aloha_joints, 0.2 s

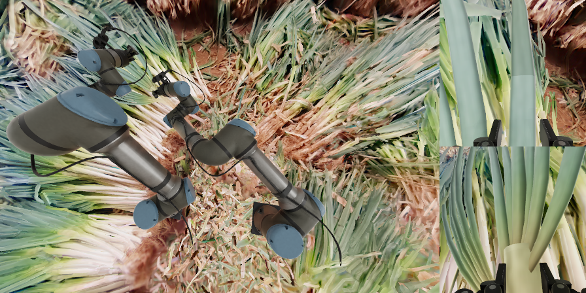R joints -39 -167 -37 -7 110 6, 681 507 253, 26 85 -46, 88 -40 -26, 36. L joints -52 -131 -82 -10 66 -15, 824 613 372, 79 9 -61, 44 -77 47, 42. Camera 219 -40 947, 20 10 -98, 14 -99 -7
[-0.908, -2.287, -1.432, -0.180, 1.150, -0.261, 0.48, -0.674, -2.917, -0.646, -0.116, 1.922, 0.098, 0.41]

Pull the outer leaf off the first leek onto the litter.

[-0.914, -2.307, -1.410, -0.173, 1.151, -0.259, 0.48, -0.674, -2.917, -0.645, -0.116, 1.922, 0.098, 0.41]
